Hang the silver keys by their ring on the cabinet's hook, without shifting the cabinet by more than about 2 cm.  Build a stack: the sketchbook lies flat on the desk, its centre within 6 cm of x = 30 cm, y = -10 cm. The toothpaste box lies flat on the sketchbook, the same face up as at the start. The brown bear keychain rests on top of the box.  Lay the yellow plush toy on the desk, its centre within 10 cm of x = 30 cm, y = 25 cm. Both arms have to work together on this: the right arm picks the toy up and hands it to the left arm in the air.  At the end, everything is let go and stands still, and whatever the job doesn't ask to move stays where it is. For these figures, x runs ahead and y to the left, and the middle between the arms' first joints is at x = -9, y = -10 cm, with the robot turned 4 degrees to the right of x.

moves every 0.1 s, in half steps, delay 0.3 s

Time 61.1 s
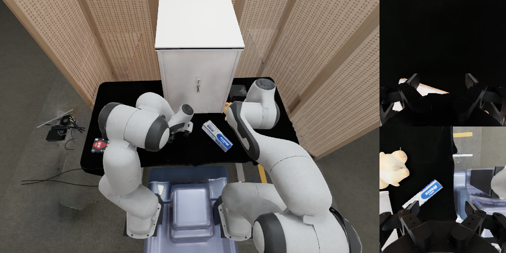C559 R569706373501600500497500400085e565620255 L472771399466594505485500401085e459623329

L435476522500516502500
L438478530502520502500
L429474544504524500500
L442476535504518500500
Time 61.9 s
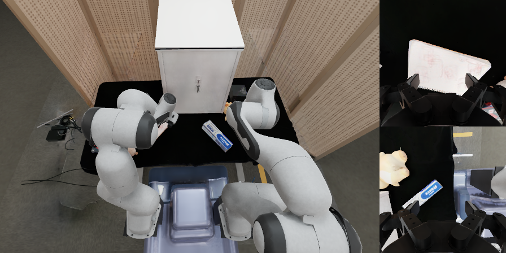C559 R569706373501600500497500400085e565620255 L450760412468594509468498405085e450620326

L441478541504518500500
L437480542504520500500
L429480552502522500500
L444486539502516500500
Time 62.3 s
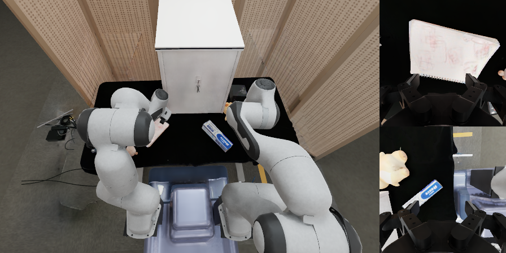C559 R569706373501600500497500400085e565620255 L441757418469594512460499408085e447620326

L441492543502516500500
L441498547502518500500
L435500552502522500500
L441530547502518500500
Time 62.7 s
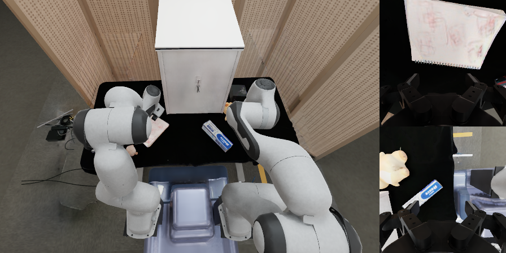C559 R569706373501600500497500400085e565620255 L431754424470594516451499413085e444620327

L454560537502514500500
L470584526500510500500
L485592519500506500500
L493582516
